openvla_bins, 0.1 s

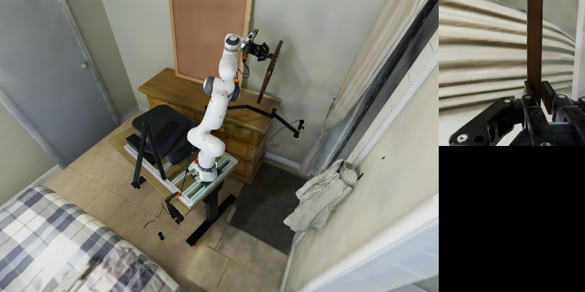R 356 -611 1427, 88 45 -18, -11 54 83, 16. Camera 1281, 0 -68 -73

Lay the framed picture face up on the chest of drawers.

122 128 138 128 127 127 1
